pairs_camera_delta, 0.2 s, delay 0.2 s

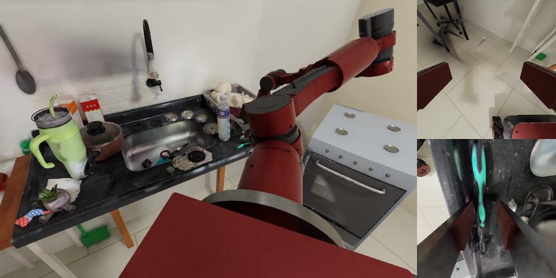R 193 -7 943, -9 69 71, -47 -66 58, 29. L -565 759 205, -71 35 61, 36 -57 74, 92. Base. Head -69 37. Camera 606, 1 -80 -60

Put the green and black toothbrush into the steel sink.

R: position x=+2 y=+1 z=-3 rotation rx=+0.0 ry=+0.1 rz=+0.1 grip=-1 | L: position x=+0 y=+0 z=+0 | base forward=+0 left=+0 turn_left=+0.0
